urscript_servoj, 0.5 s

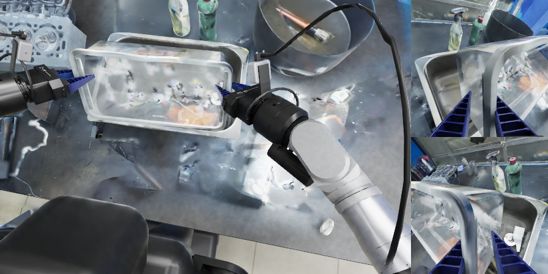R joints 24 -124 -31 -116 6 -19 47, 464 -157 302, 60 68 -43, 58 -73 -35, 37. L joints 83 106 94 -125 128 20 90, 438 199 300, 67 -59 -45, -47 -81 35, 33. Camera 182 -169 874, 24 6 -97, 17 -98 -2
servoj([0.4231, -2.1562, -0.5385, -2.0272, 0.0990, -0.3354, 0.8220]) # right
rq_move(164) # right
servoj([1.4457, 1.8494, 1.6388, -2.1857, 2.2308, 0.3574, 1.5664]) # left
rq_move(173) # left

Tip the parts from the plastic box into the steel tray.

servoj([0.2584, -2.2749, -0.3898, -1.9450, 0.0977, -0.5595, 1.0651]) # right
rq_move(255) # right
servoj([1.4007, 1.8861, 1.7009, -2.0918, 2.3198, 0.6365, 1.4420]) # left
rq_move(255) # left
